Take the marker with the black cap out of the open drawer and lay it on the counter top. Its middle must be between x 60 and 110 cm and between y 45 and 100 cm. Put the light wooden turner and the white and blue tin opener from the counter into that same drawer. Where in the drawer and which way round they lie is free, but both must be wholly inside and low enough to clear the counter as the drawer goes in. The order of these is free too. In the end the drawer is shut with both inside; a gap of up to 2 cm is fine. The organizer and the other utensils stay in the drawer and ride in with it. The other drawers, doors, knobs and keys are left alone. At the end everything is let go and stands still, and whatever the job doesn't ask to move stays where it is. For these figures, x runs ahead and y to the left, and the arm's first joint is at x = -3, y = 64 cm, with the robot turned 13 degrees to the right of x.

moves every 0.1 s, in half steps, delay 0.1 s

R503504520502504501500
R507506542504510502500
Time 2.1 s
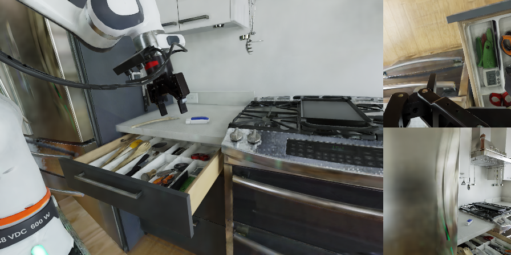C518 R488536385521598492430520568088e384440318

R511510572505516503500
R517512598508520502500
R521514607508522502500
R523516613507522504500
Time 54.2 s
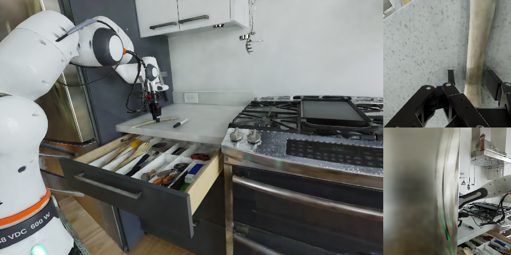C518 R444576519499600498448501586044e425481405

R504504509504498497460
R503504506501498498467
R504504505501498498473
R504504502501498498473
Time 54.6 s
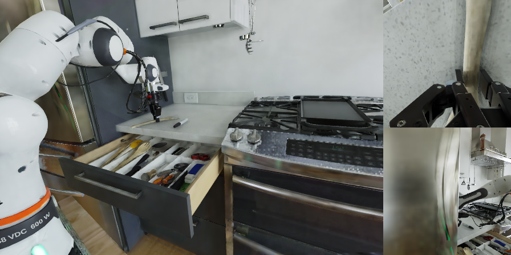C518 R444576520499600500448500586027e425481405

R504504502501498498473
R504504502
R502504501
R502504501
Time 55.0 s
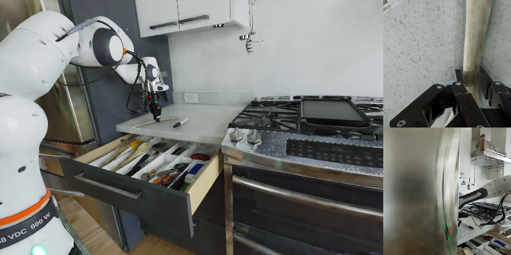C518 R445576520499600500448499585026e425481405

R503504499
R503488499
R503472499
R499442493
R498412487
R494392474
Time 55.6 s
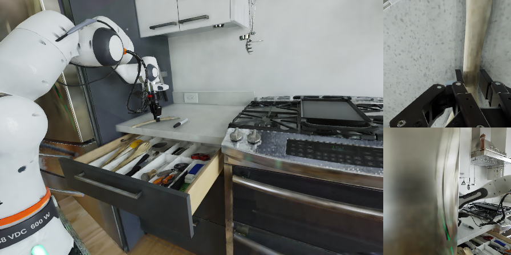C518 R445574521499600501447499585026e425480404

R487386457
R485406448
R482428445493502501490
R484454450492502502490
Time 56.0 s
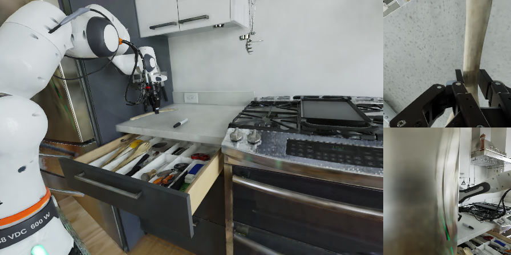C518 R445561519501600503447498585026e423474401

R486472458494502503490
R490480465494504503490
R491482470494504503490
R491478475495504504490
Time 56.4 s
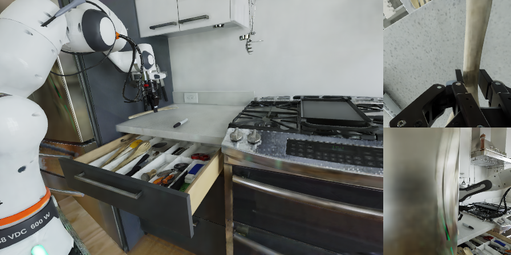C518 R444560517502600502446499584026e423471399

R492476477495504504490
R491476479495504504490
R491482484
R491490491
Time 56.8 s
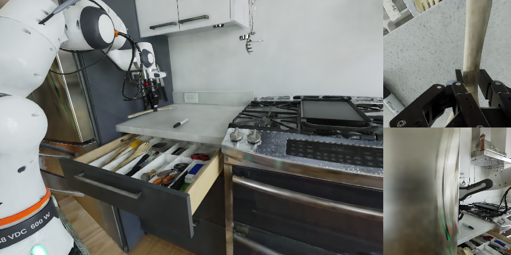C518 R444557515501600500447500585026e423469398

R493500496
R495506502
R498508504
R500504504
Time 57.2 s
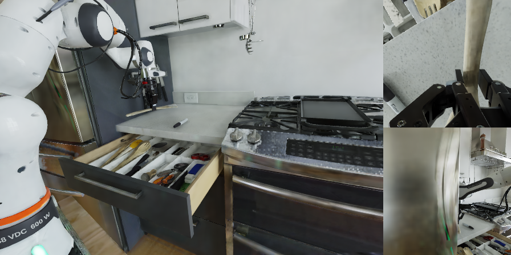C518 R443557513500600499448500585026e423468397

R502502505
R501502507
R501502507
R501502507
R501502507
R501502507
R501502507
R502502508
R502500508
R503500506
R502500505
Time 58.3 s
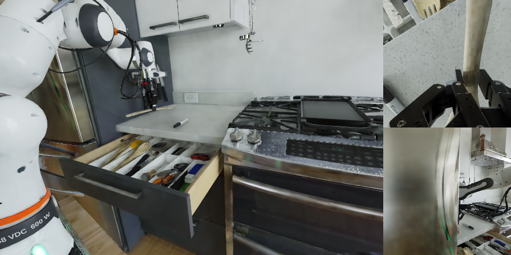C518 R443557514500600499448500585026e423468397

hold
hold
hold
hold
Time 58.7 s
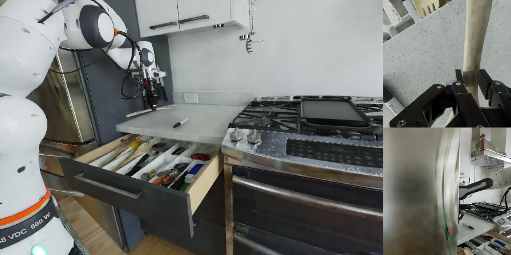C518 R443557514499600500448500586026e423468397

hold
R494500478500502500490
R488502455500506500490
R478504427500510500490
R474504402501514498490
R471500382501516498490
R469496369501518498490
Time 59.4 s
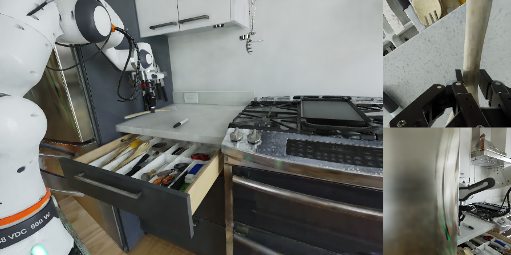C518 R441559509499600500452500588026e422464394

R468496362501518498490
R470498358501518498490
R479498384501514498490
R479498384501514498490
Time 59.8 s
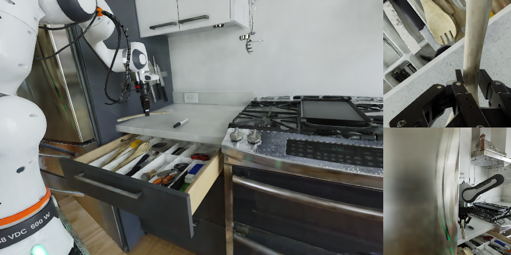C518 R437560496499600499459501591026e419454384

R478500386503514499490
R475502379503516499490
R479500397503512499490
R479500393504514497490
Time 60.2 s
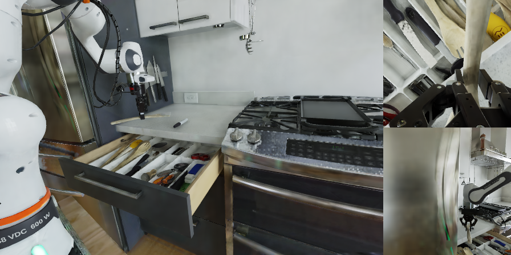C518 R434561484499600499465501594026e416447376

R478500390504514497490
R474502381504516497490
R480500398504512497490
R479500397504514497490
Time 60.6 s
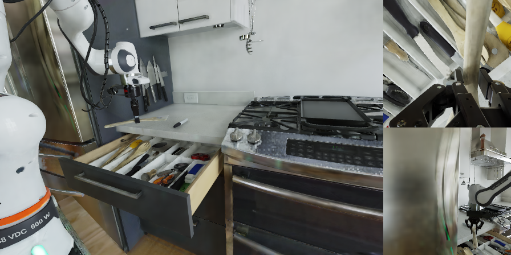C518 R430561472499600498471501596026e413443367

R476502394504514497490
R474506385503516499490
R479504404503514499490
R481516405505514498490
